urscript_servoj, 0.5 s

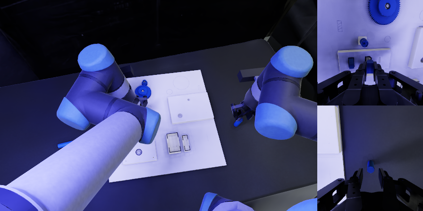R joints -217 -96 139 -133 -90 -30, 355 -345 81, 0 1 -100, -12 -99 -1, 31. L joints -216 -70 116 -137 -106 -30, 461 -4 53, -14 -23 -96, -9 -97 24, 11. Camera 146 8 748, 43 -12 -90, -26 -97 1
servoj([-3.7816, -1.6726, 2.4266, -2.3206, -1.5669, -0.5189]) # right
rq_move(161) # right
servoj([-3.7777, -1.2165, 2.0266, -2.3988, -1.8425, -0.5228]) # left
rq_move(221) # left

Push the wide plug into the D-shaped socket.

servoj([-3.7807, -1.6109, 2.4588, -2.4192, -1.5665, -0.5179]) # right
rq_move(162) # right
servoj([-3.7768, -1.2035, 2.0324, -2.4181, -1.8437, -0.5224]) # left
rq_move(255) # left
